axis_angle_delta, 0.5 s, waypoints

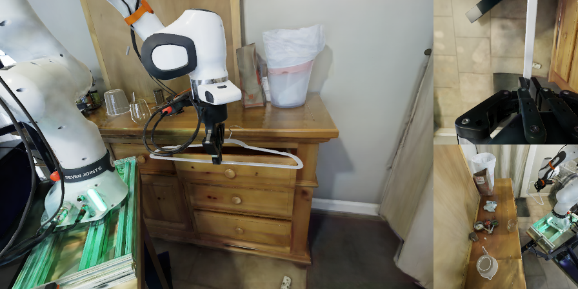R 335 -105 44, -3 -2 -100, 55 83 -3, 11. Camera 208 -583 347, 24 85 -46, 94 -32 -11

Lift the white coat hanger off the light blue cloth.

position: 7.0 17.7 4.5; rotation: 0.50 -0.78 0.36 2.4; gripper: 0.0
